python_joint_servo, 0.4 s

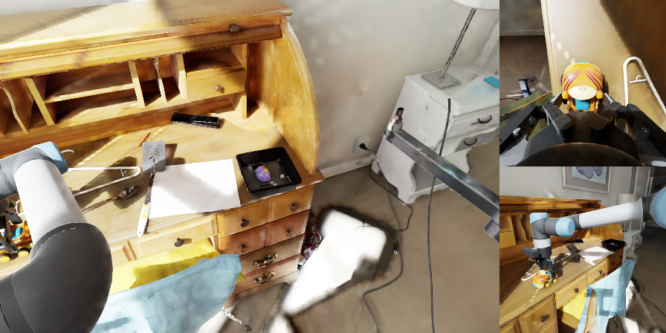R joints -167 -22 34 -101 -90 -72, 823 326 42, 0 0 -100, 100 -9 0, 85. Camera 126 -7 759, 64 -32 -70, -44 -90 1
arm.servo_j([-2.915, -0.392, 0.596, -1.770, -1.571, -1.256])
arm.gripper.move(0.085)

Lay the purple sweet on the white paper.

arm.servo_j([-2.931, -0.491, 0.607, -1.684, -1.571, -1.271])
